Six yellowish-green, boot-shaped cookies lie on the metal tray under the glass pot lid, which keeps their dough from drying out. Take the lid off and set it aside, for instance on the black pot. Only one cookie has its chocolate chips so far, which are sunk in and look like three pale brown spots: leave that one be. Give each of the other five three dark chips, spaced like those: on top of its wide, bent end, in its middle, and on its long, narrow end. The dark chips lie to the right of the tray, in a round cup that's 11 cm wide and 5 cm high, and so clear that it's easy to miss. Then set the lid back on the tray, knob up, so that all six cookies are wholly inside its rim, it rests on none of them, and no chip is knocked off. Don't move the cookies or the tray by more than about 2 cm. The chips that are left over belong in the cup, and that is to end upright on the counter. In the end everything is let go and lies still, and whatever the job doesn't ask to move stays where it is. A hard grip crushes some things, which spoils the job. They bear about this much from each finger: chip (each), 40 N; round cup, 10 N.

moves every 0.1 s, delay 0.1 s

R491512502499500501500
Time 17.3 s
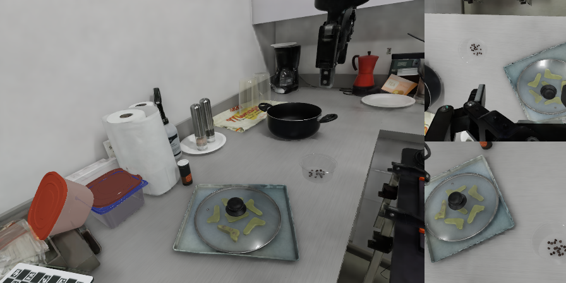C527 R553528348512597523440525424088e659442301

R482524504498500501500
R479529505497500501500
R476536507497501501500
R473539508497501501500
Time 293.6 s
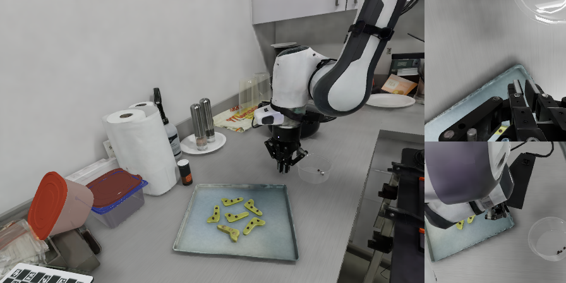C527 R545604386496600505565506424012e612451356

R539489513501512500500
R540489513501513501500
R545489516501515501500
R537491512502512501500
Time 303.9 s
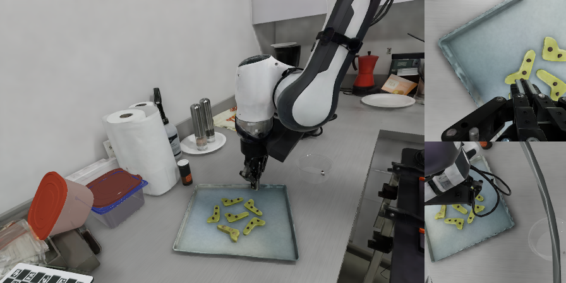C527 R515605368498600502435500424006e596457350

R467518484498518498495
R472520486498516498495
R479523490498512497495
R486522494498508497495
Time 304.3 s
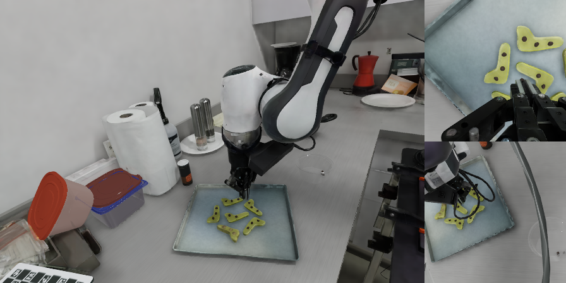C527 R508609364498600501426499433006e590462349

R490521497499505498495
R492518498499504498495
R492514497499504499495
R491512496499504500495
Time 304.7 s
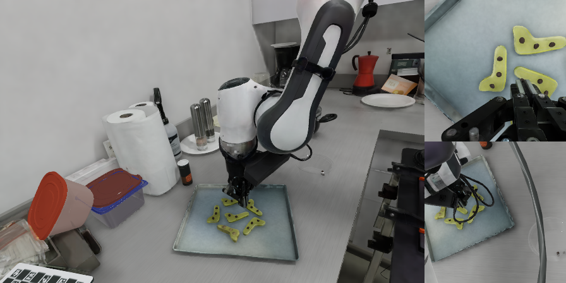C527 R508615364500600500425500434006e587466350

R491510496500503500495
R491510496500503500495
R491511496500503500495
R491508496500503500495
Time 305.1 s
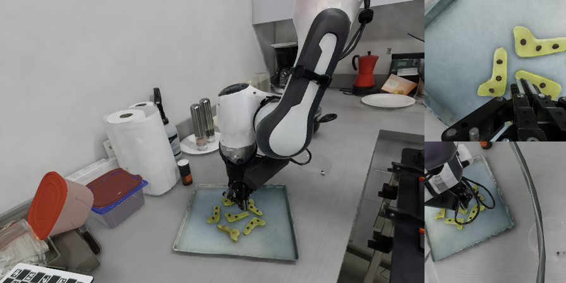C527 R508618364500600500425500434006e585468350

R491506497500503500495
R491503498
R492501498
R492500497
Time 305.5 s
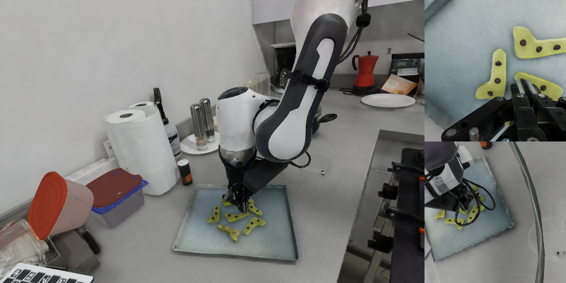C527 R508619363501600500425500434006e584469350

R493500497
R494501497
R496501497
R498501499
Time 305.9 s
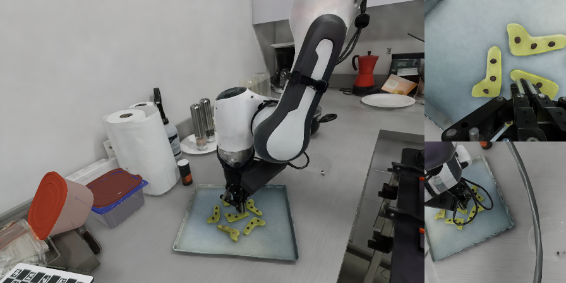C527 R506619363500600500423500436006e583469350

hold
hold
hold
R502499500
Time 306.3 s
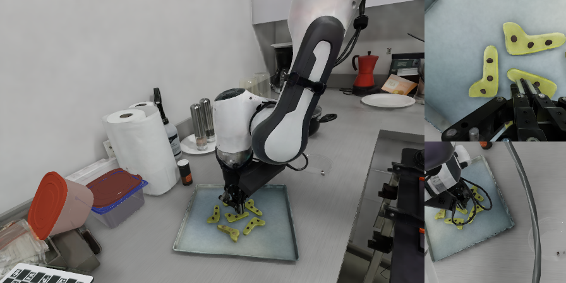C527 R505619363500600500423500437006e583470349

R502499499
R502499499
R502499499
R502499499
R502499499
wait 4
R500499499500500500514
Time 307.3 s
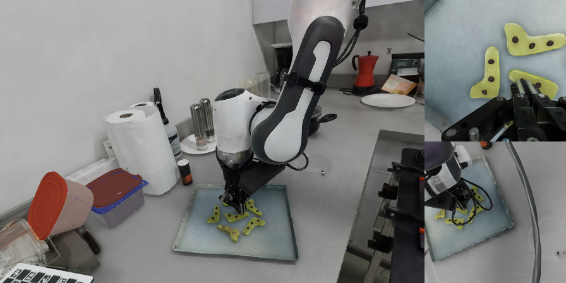C527 R506620363500600500423500437006e583470349

R500499499500500500507
R500497500500500500507
R500496500
R500491500
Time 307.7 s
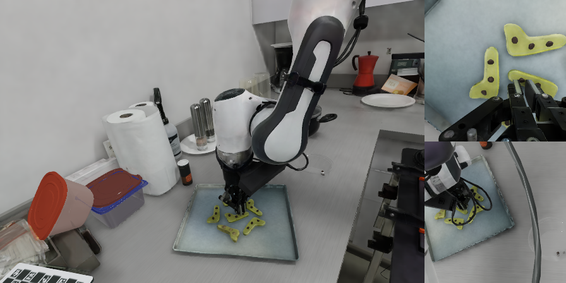C527 R506620363501600500423500437012e583470349

R500487500
R503469504
R506453509
R514452520
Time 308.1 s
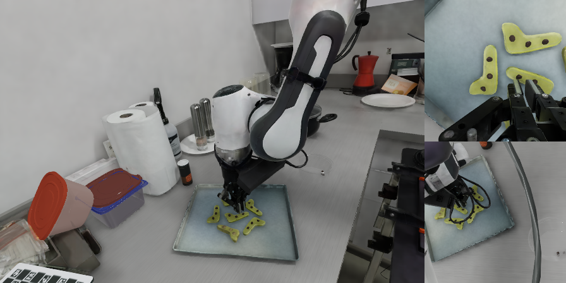C527 R505615363501600500422501437012e585467349

R523457530
R531466537
R527480528
R527486528
